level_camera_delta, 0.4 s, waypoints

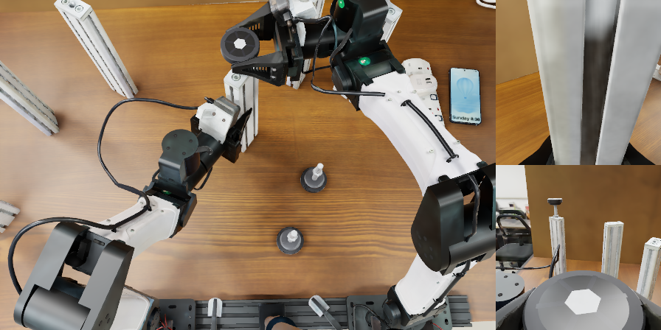R -27 541 357, -99 -1 -16, -16 1 99, 57. L -25 734 353, 56 19 81, 82 0 -57, 30. Camera 911, -2 95 31, 100 2 0

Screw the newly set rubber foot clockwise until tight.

R508504518499569499487 L500500500500500500484
